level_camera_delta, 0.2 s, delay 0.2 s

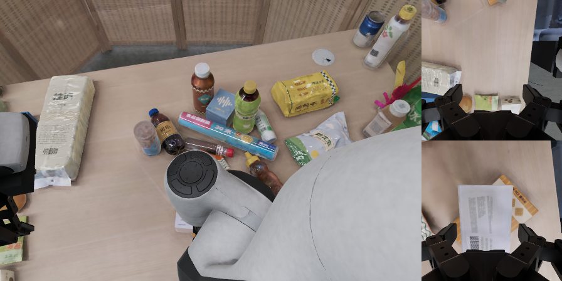R -19 695 149, 2 100 4, -7 4 -100, 85. L -286 446 124, -2 100 0, 22 1 -97, 85. Camera 770, 0 89 45, 100 0 0

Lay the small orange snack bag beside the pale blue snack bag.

R501467502500499500501 L500500500500500500501
